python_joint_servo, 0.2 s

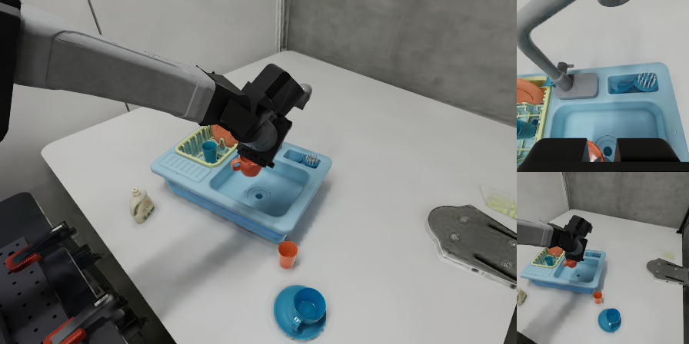R joints -15 134 104 -21 -27 -15, 554 -75 165, 65 30 -70, 24 -95 -18, 2. Camera 214 -394 568, 53 51 -68, 70 -72 0
arm.servo_j([-0.255, 2.343, 1.807, -0.364, -0.474, -0.257])
arm.gripper.move(0.002)

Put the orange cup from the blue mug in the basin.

arm.servo_j([-0.199, 2.422, 1.932, -0.375, -0.501, -0.321])
arm.gripper.move(0.000)
